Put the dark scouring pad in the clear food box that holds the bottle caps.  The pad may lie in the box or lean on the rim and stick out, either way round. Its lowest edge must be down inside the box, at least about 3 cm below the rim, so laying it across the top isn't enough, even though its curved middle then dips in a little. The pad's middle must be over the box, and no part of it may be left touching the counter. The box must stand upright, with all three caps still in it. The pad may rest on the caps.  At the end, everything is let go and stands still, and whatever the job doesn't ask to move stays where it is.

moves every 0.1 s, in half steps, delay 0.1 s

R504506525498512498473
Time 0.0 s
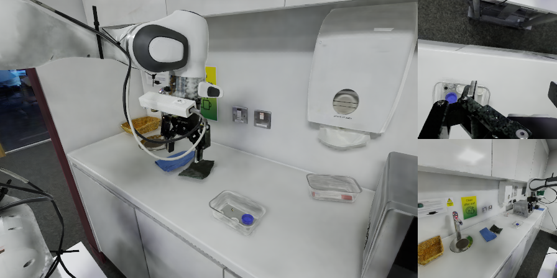C525 R481577383488599493415494553087e389511324

R510514550496522497473
R520526599493542493475
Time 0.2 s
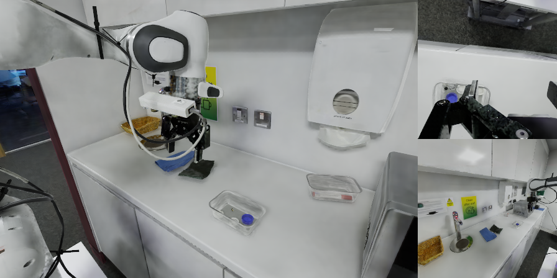C525 R481578385488599492417494556075e390511325

R529536641491558492486
R535544666489570490500
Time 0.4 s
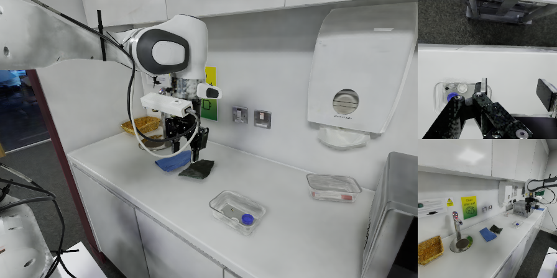C525 R481581393490599492425497566060e392510329

R541548675489574490500
R545552676489576490500
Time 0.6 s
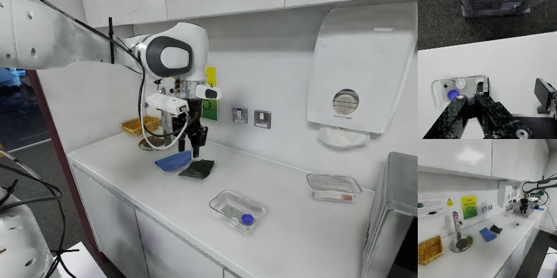C525 R483585405491599491438501578060e397510336

R548552672489578492500
R548554672491578492500
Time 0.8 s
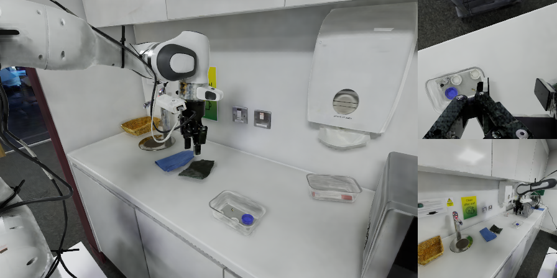C525 R485589417492599490454506589060e403512344

R548558672491578492500
R546564672491578490500
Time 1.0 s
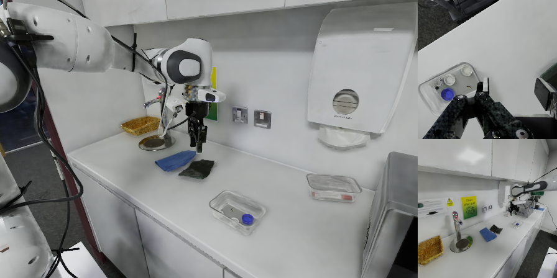C525 R488594429492599489472509596060e409514352

R546568672491578490500
R544576670489578490500
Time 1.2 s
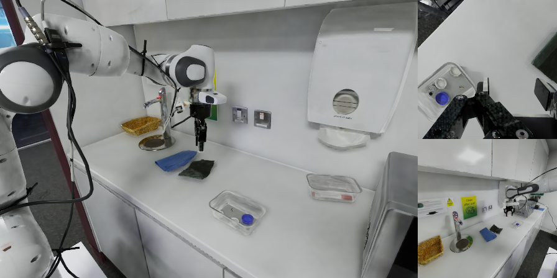C525 R490599441493599487491512599060e415518361

R545580668489578490500
R544592662489578492500
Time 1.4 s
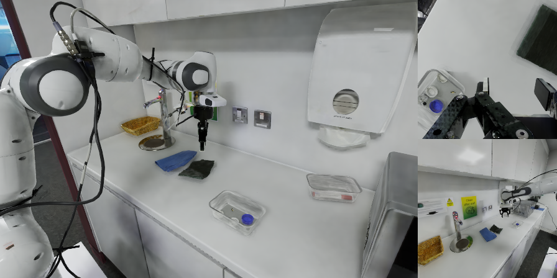C525 R492605452494599487511514598060e421524370

R541600653489578492500
R535594628490560496500
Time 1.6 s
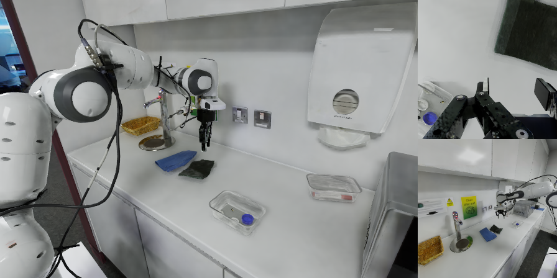C525 R494613464494599486530515594060e426532379

R529586604492542499500
R522562575496524499500
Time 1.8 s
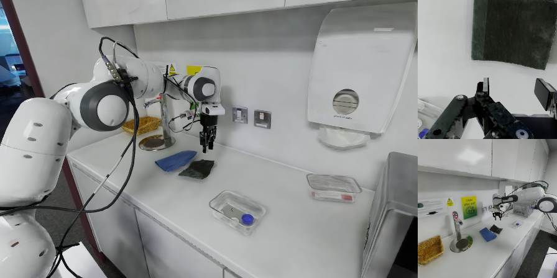C525 R496621472493599485541517590060e429541386

R517542554498514502500
R511516532498508502500
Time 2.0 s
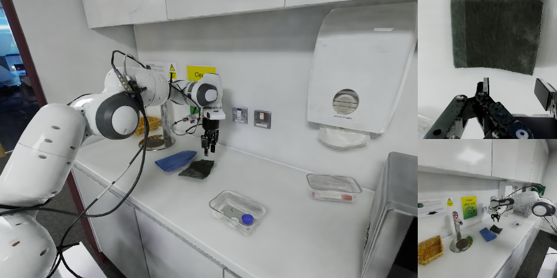C525 R498626476493599484544517588060e432547390

R505500519500506502500
R502492511500506502500
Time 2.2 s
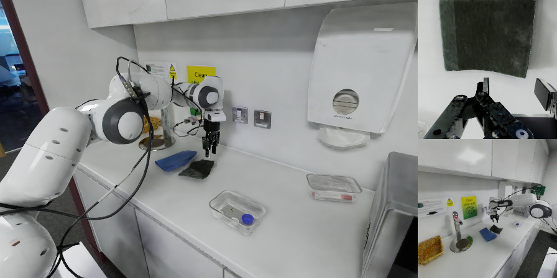C525 R499628478494599484545517588060e433550392

R497490504499506504500
R496492501497506504500
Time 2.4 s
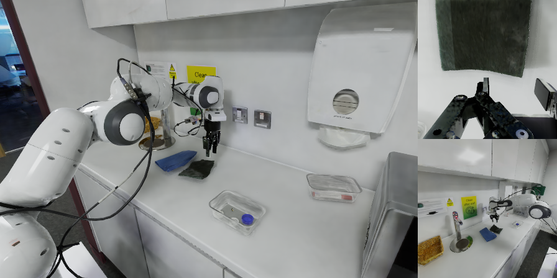C525 R499627478494599485545516588060e433551392

R496494501497504504500
hold
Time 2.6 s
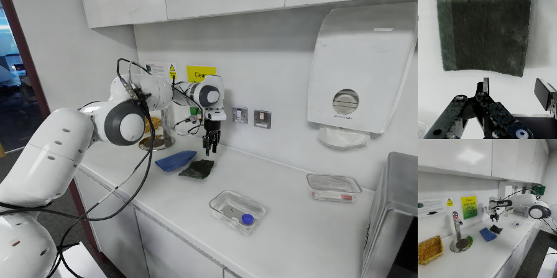C525 R499626478493598484546517587060e433552392

hold
hold
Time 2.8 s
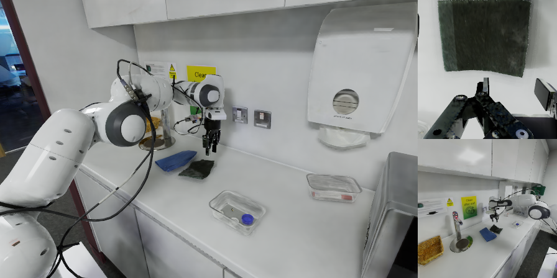C525 R498626479492598484546518587060e433553393

hold
hold
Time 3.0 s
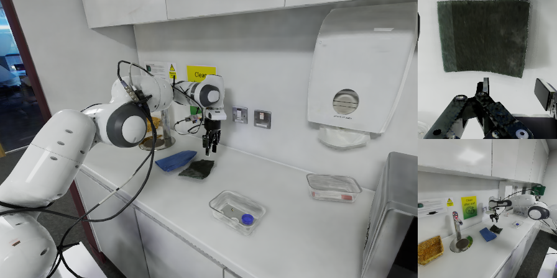C525 R498627479492598484546518587060e434553393

hold
hold
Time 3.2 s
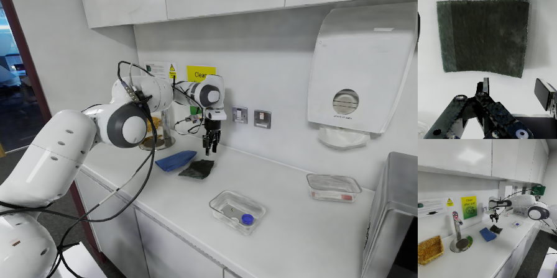C525 R499627479492598484546518587060e434553393

hold
R498516498
R496532497
R495558495500502500500
